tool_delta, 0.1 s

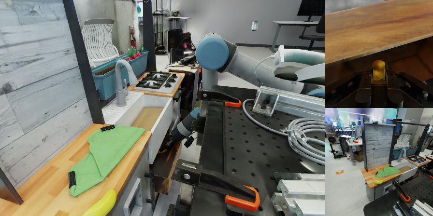R 3 655 720, -63 77 1, -38 -30 -88, 20. Camera 752, 0 49 87, 100 0 0

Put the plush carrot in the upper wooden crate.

R502489543501500503481
